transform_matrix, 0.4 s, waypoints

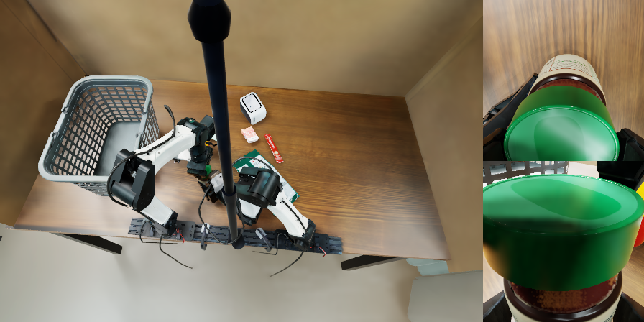R 212 133 40, 65 74 -19, 75 -66 0, 67. L 221 145 106, -4 1 -100, 99 -10 -4, 67. Camera -194 -28 988, 47 3 -88, 9 -100 2
right matrix: 0.125 0.753 0.646 0.212 0.147 -0.658 0.738 0.133 0.981 0.002 -0.193 0.040; gripper: 0.067
left matrix: 0.105 0.994 -0.037 0.221 0.994 -0.105 0.008 0.145 0.004 -0.037 -0.999 0.106; gripper: 0.067

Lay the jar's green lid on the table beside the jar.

right matrix: 0.126 0.752 0.647 0.213 0.147 -0.659 0.738 0.133 0.981 0.002 -0.193 0.040; gripper: 0.055
left matrix: 0.087 0.996 -0.017 0.225 0.996 -0.087 -0.001 0.142 -0.002 -0.017 -1.000 0.116; gripper: 0.054
